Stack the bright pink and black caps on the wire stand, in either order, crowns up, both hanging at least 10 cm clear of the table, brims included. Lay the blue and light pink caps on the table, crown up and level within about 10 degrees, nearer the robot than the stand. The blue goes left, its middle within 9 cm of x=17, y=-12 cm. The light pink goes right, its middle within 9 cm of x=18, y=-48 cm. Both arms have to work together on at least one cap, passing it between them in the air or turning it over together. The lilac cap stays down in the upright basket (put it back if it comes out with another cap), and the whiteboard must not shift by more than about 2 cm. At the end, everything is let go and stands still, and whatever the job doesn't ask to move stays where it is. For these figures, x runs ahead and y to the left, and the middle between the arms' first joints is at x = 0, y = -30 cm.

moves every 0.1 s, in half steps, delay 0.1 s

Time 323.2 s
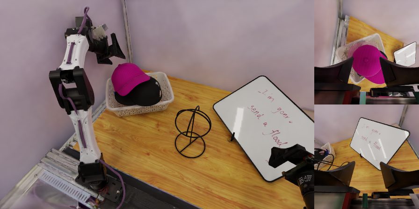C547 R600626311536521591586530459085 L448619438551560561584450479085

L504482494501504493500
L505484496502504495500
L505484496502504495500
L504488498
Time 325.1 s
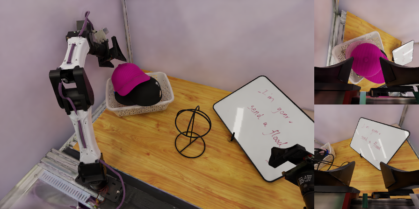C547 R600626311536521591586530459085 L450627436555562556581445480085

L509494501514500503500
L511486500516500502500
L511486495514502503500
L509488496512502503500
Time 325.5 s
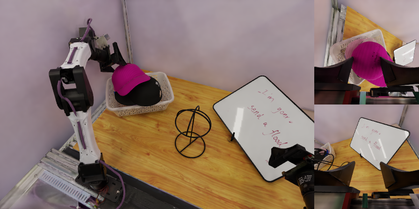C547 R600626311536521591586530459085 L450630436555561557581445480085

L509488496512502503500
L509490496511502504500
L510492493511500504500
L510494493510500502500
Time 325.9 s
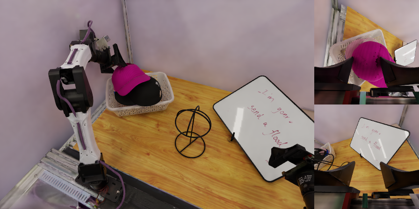C547 R600626311536521591586530459085 L450631436555560558581445479085

L512494493508500503460
L511490495506502504460
L509488496506502504460
L509486496506502504460
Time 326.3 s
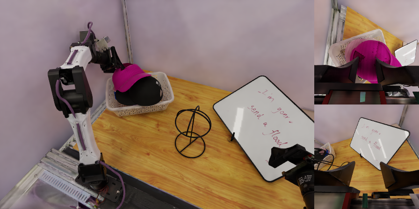C547 R600626311536521591586530459085 L450632436555559558581445479043

L509486496506500504460
L509488496506500504460
L509488496506500504460
L508492494503502503462
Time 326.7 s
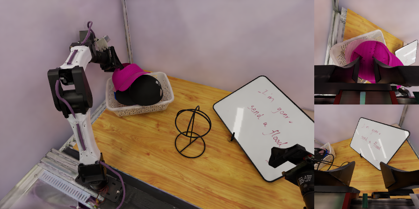C547 R600626311536521591586530459085 L450631436555558560582447478032

L507496495501502502468
L498506496498500501495
L495508498
L495506498
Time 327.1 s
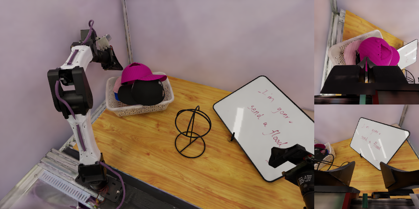C547 R600626311536521591586530459085 L452630435555558560582447477000

L496500500
L496500500
L496500500
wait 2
L498490501500500500535
L497482503500500500535
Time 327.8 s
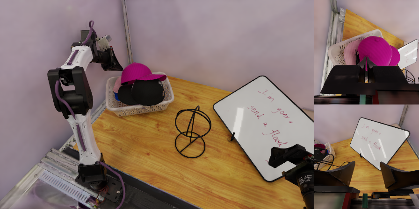C547 R600626311536521591586530459085 L452631435555558560582447477004

L492456506500500500529
L486430513
L498424512505500507500
L513442499502500510500
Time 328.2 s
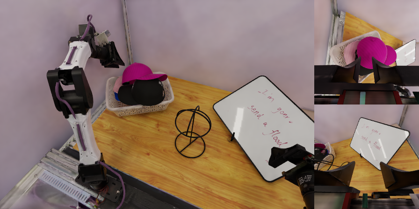C547 R600626311536521591586530459085 L451620436554557562582449474034

L541476480499500518500
L565494470502500525500
L577492467507502527500
L579480462513500531500
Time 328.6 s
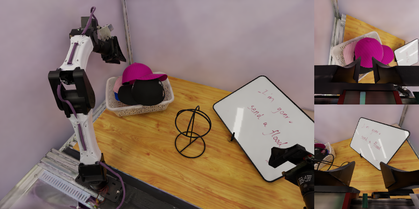C547 R600626311536521591586530459085 L459619432550564559586456474034

L568466471522498532500
L563472479523496534500
L569484483524498535500
L571490487525498537500
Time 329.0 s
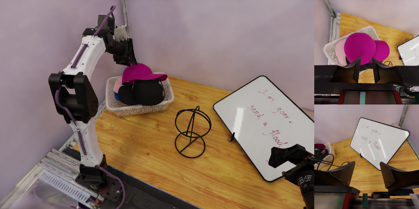C547 R600626311536521591586530459085 L472616424542567562591471469034

L558494493521498534500
L559496496522498536500
L561496500525500537500
L547494504522500532500
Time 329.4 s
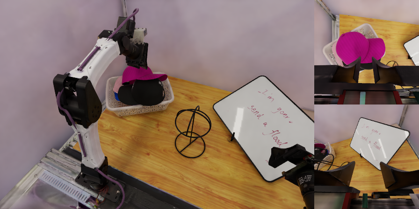C547 R600626311536521591586530459085 L483618420533570564593490464034

L554502503521504534500
L555510507523504538500
L542508512519502529500
L553518512519506533500
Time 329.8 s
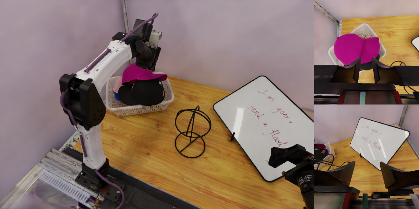C547 R600626311536521591586530459085 L493618416526570567590508457034

L551526517517506539500
L552528519517506545500
L558524519519508549500
L545514520519510549500
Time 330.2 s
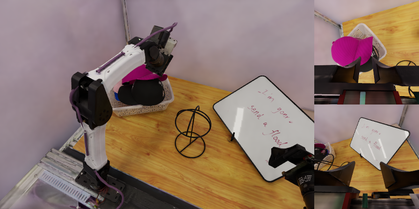C547 R600626311536521591586530459085 L502624415517571568583527451034

L528510520519508550500
L512510523518506553500
L504512524517506554500
L500512524515508555500
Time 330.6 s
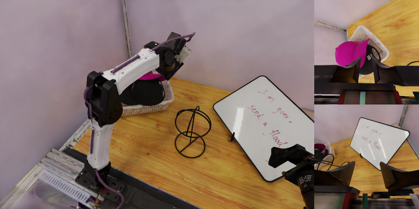C547 R600626311536521591586530459085 L506626416506569572570548448034

L498512525515508555500
L497510523515508555500
L499508522514508553500
L502504521514506542500
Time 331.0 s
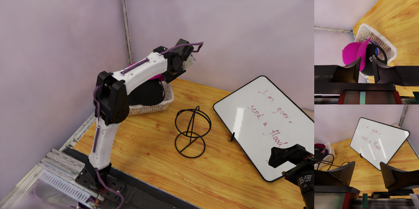C547 R600626311536521591586530459085 L505630418494567574552566445034

L502502521513504540500
L502500521515504539500
L506498519513504531500
L508500518513502525500
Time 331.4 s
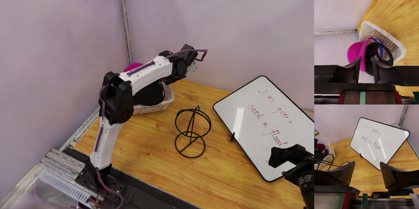C547 R600626311536521591586530459085 L505631419485563576536575445034

L509500516512502519500
L509500516510498513500
L510504513508498509500
L511508510507496506500
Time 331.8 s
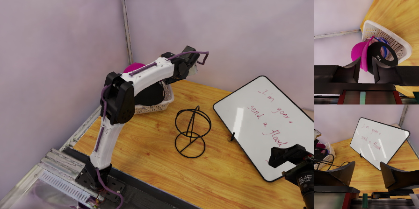C547 R600626311536521591586530459085 L504630420482560578529579446034

L510506509508496503500
L512502508507496501500
L512500508507496501500
L512502508506498499500
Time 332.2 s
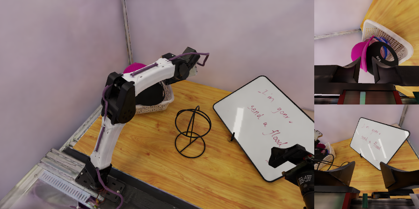C547 R600626311536521591586530459085 L505631420481560578528580446034

L508498508506498498500
L504492505506498498500
L499492503
L500496500
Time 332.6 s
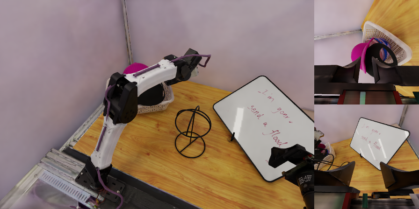C547 R600626311536521591586530459085 L506631421480558579528581448034

L500498500
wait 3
L498504510497504499500
L498510520493506499500
L495518535493508499500
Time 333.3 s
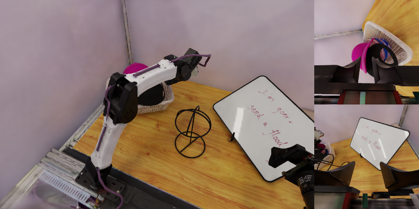C547 R600626311536521591586530459085 L506631422481557580528581449034

L494526542490508498500
L490532542491508499500
L490534537491506499500
L496528532494506501500
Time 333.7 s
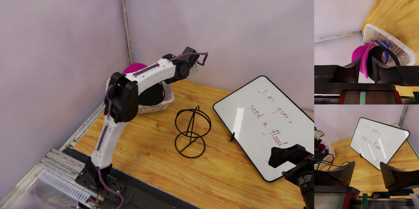C547 R600626311536521591586530459085 L505633426483559579527580446034

L498526527496506500500
L498524527
L495522524
L493522525
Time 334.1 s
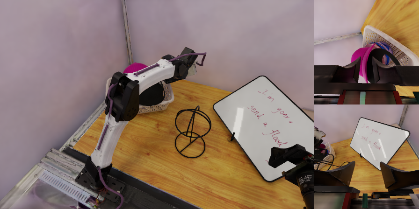C547 R600626311536521591586530459085 L505635429484559579527580446034

L493524525
L492526523
L493520518
L496514515
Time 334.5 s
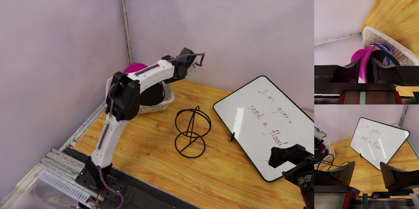C547 R600626311536521591586530459085 L505637431484559579526580445034

L496510511
L496510511
L496510511
L496510511
L495510509
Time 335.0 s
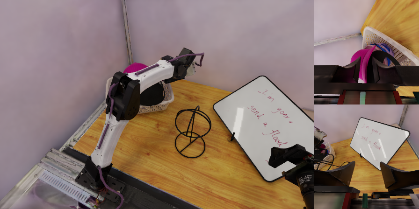C547 R600626311536521591586530459085 L505638431484560579526579445034

L498508505
L501504502
hold
hold
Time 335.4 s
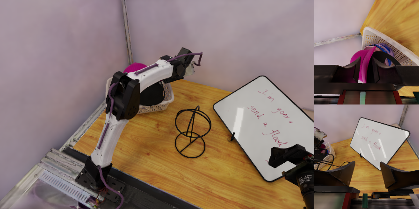C547 R600626311536521591586530459085 L504638432485561578526579444034

L500500500493506509490
L497498499489512520490
L497500497484518529489
L491506489478522535500
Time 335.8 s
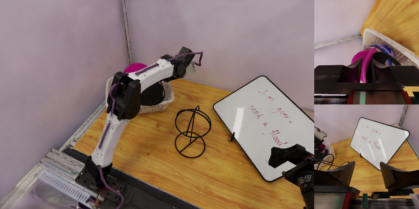C547 R600626311536521591586530459085 L505638434486561578521579442024

L487504484475526533500
L484498483473528529500
L480490478475530522478
L475480478474530516478
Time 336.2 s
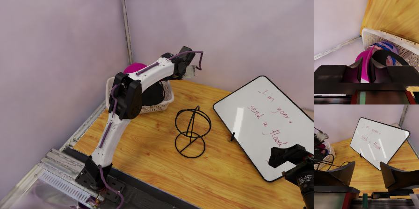C547 R600626311536521591586530459085 L505638433487567573504574433012

L478482479481522511487
L478480479485514506493
L481482480491506504493
L481482482493504503493
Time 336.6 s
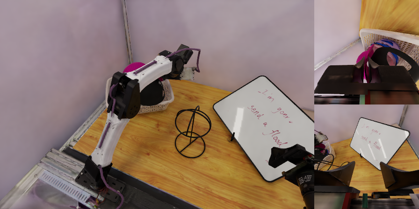C547 R600626311536521591586530459085 L505638432491571570495570429008

L480480485
L480480485
L481482486
L484484489
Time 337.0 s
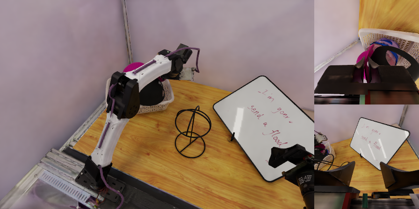C547 R600626311536521591586530459085 L504638431492573568493568427008

L489484494
L497488497
L503494501
L505498502
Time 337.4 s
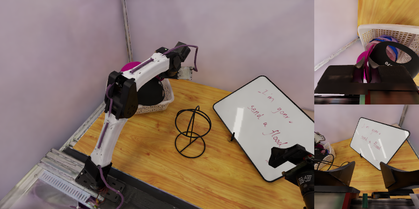C547 R600626311536521591586530459085 L502636430491574567493567426008

L505500502
L505500502
L503500503
L502500504
L502500504
hold
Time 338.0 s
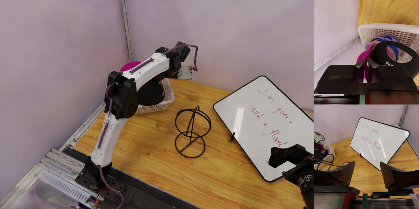C547 R600626311536521591586530459085 L502635430491573568493568427007

hold
hold
L502504499
L502504499
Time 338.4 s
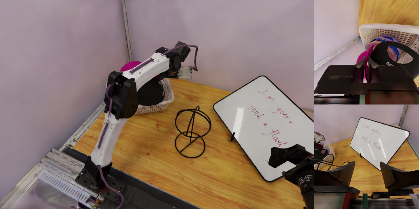C547 R600626311536521591586530459085 L502635431490572568493568427007

L497486497
L494468496
L499442477504506498493
L506416458509512496493
L519418437514520496493
L531420421516528497493
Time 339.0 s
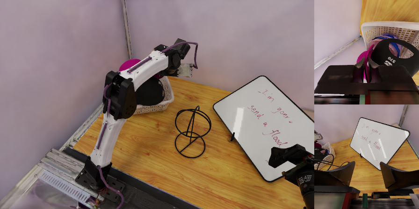C547 R600626311536521591586530459085 L501628427493571570493570429007

L544434425521530498493
L549444431521532498493
L549452437521530498493
L549454442521530498493
